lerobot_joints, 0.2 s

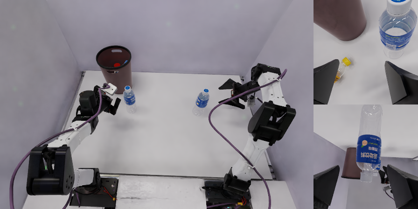R joints -17 121 115 -82 -31 81, 425 -309 185, 17 48 -86, -98 15 -11, 86. L joints 2 75 38 15 20 23, 394 275 162, 88 -31 -36, -41 -87 -25, 86. Camera -125 29 874, 57 0 -82, 3 -100 1
{"right_j1.pos": -16.6, "right_j2.pos": 120.9, "right_j3.pos": 114.9, "right_j4.pos": -82.3, "right_j5.pos": -30.9, "right_j6.pos": 81.2, "right_grip.pos": 100, "left_j1.pos": 2.0, "left_j2.pos": 75.3, "left_j3.pos": 37.9, "left_j4.pos": 14.9, "left_j5.pos": 19.8, "left_j6.pos": 23.4, "left_grip.pos": 100}

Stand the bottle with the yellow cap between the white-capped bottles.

{"right_j1.pos": -16.6, "right_j2.pos": 120.9, "right_j3.pos": 114.9, "right_j4.pos": -82.3, "right_j5.pos": -30.9, "right_j6.pos": 81.2, "right_grip.pos": 100, "left_j1.pos": 5.6, "left_j2.pos": 86.9, "left_j3.pos": 57.2, "left_j4.pos": -18.4, "left_j5.pos": 19.3, "left_j6.pos": 45.2, "left_grip.pos": 100}
